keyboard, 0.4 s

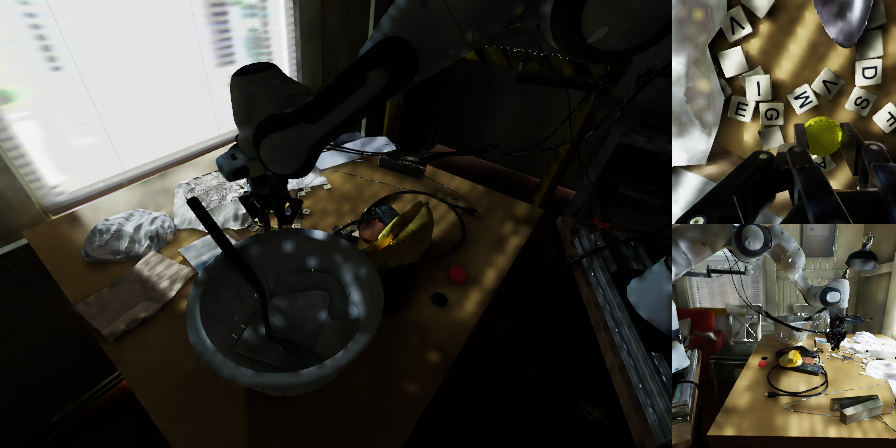R -131 503 560, -1 100 1, 98 1 -21, 30. Camera 530, 1 65 76, 100 -1 0

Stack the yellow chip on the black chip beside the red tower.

> d82 r48 s42 e13 x30
